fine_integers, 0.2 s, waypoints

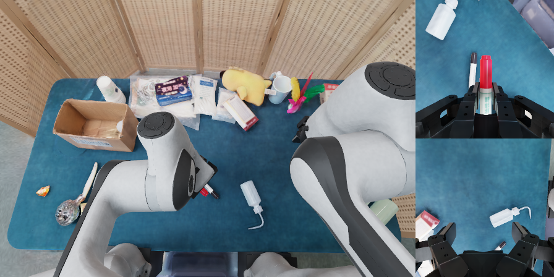R 328 -254 300, 0 -1 -100, -100 1 0, 76. L 263 20 178, -14 -17 -98, -79 61 1, 17. Camera 148 -27 861, 36 2 -93, 5 -100 0
32809,-25394,30031,21996,-22287,80,7631,26334,2042,17779,12927,-26356,1275,1686

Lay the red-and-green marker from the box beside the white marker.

32806,-25402,30036,21995,-22272,64,7630,24386,707,14309,12286,-26791,1346,22
